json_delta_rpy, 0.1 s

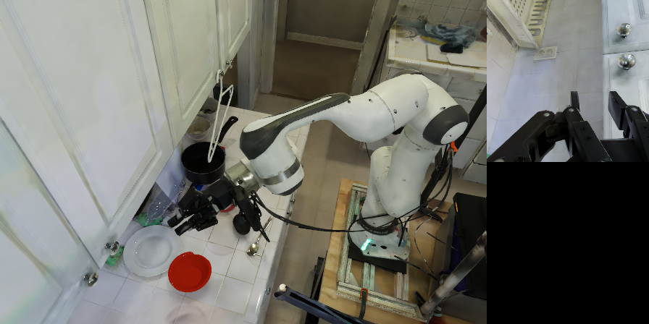R 525 440 479, 61 75 -27, 30 10 95, 30. Camera 229 827 1214, 21 -64 -74, -95 -31 0

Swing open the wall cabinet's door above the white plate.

{"arm": {"position": {"x": 4.2, "y": 11.5, "z": 8.9}, "rotation": {"roll": -0.4, "pitch": -1.5, "yaw": 0.1}, "grip": 0.36}}
